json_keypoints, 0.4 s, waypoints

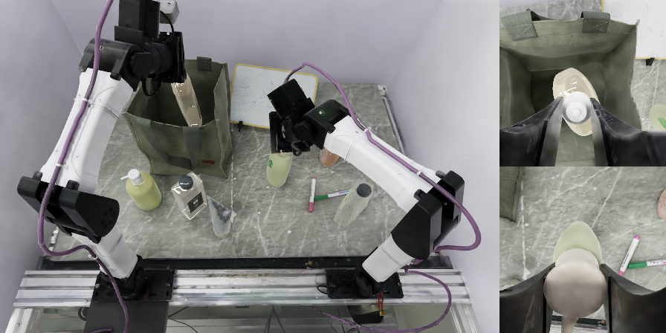R 325 -87 203, 55 9 -83, 10 -99 -4, 45. L 434 184 354, 78 -19 -60, -18 -98 8, 31. Camera -126 34 852, 51 -4 -86, -1 -100 4
{"right": {"points": [258.9, -97.6, 302.1, 322.0, -54.6, 203.9, 328.5, -119.7, 201.4]}, "left": {"points": [340.7, 206.8, 425.6, 429.6, 159.2, 355.7, 438.5, 208.8, 351.5]}}

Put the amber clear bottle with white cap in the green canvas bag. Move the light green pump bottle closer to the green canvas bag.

{"right": {"points": [266.6, -87.0, 265.9, 335.3, -71.1, 168.3, 336.6, -91.1, 168.0]}, "left": {"points": [371.9, 183.4, 406.8, 465.4, 135.5, 347.8, 471.1, 154.5, 344.8]}}
